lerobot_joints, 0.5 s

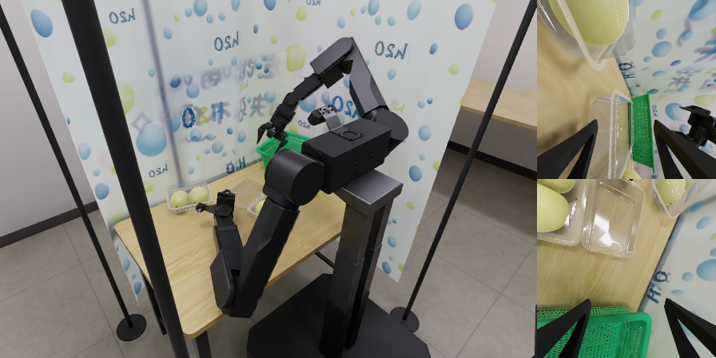R joints 60 157 -38 -100 -54 23 6, 454 -84 194, 21 41 -89, 82 41 39, 85. L joints -3 -33 -18 106 110 8 -16, 410 167 65, 77 -62 -15, 3 -21 98, 65. Camera -484 703 864, 63 -53 -56, -65 -76 0
{"right_j1.pos": 60.2, "right_j2.pos": 156.9, "right_j3.pos": -37.7, "right_j4.pos": -99.6, "right_j5.pos": -54.3, "right_j6.pos": 23.1, "right_j7.pos": 6.4, "right_grip.pos": 85, "left_j1.pos": -2.6, "left_j2.pos": -33.1, "left_j3.pos": -18.1, "left_j4.pos": 106.1, "left_j5.pos": 110.1, "left_j6.pos": 7.8, "left_j7.pos": -15.8, "left_grip.pos": 65}

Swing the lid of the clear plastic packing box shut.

{"right_j1.pos": 60.2, "right_j2.pos": 156.9, "right_j3.pos": -37.7, "right_j4.pos": -99.6, "right_j5.pos": -54.3, "right_j6.pos": 23.1, "right_j7.pos": 6.4, "right_grip.pos": 84, "left_j1.pos": 0.4, "left_j2.pos": -30.1, "left_j3.pos": -18.7, "left_j4.pos": 101.6, "left_j5.pos": 111.3, "left_j6.pos": 3.4, "left_j7.pos": -17.0, "left_grip.pos": 66}
